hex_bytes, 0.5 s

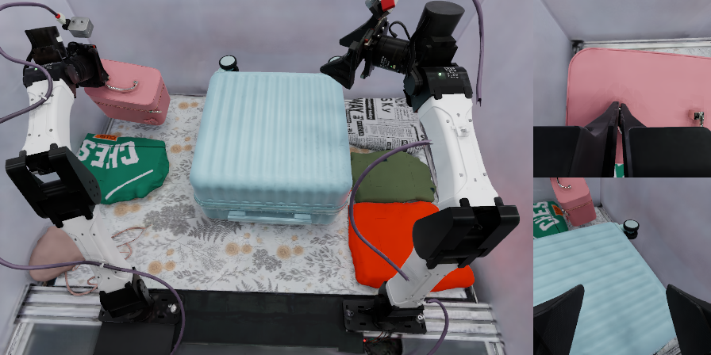R 151 414 557, -83 11 54, 52 -15 84, 86. L -445 581 678, 5 48 87, 100 0 -6, 4. Camera 847, 1 86 51, 100 -1 0

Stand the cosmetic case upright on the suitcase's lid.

80080080080080080008C9FE8F23A785B8017BFFFF
